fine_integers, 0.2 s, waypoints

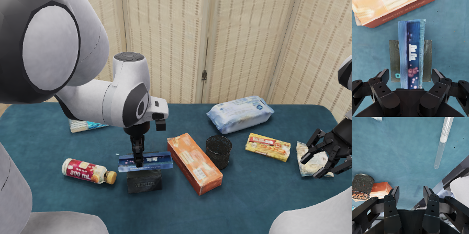R 326 -363 163, -21 58 -79, -95 -32 2, 45. L 393 128 126, 0 -1 -100, -99 -12 1, 80. Camera -186 32 774, 76 -1 -65, 0 -100 3
32621,-36283,16311,-21595,15672,7590,4530,39314,12812,12634,23407,-20776,62,8031

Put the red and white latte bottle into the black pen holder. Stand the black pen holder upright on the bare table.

34818,-32529,16439,-22229,16472,6403,4542,39059,14659,14429,23107,-21219,-97,8026
